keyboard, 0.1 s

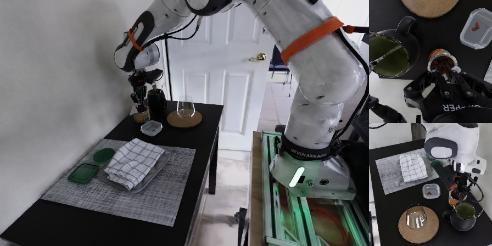R -246 439 876, -6 100 1, -25 -1 -97, 16. Camera 521, -3 54 84, 100 5 0

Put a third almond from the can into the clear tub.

> a1 f7
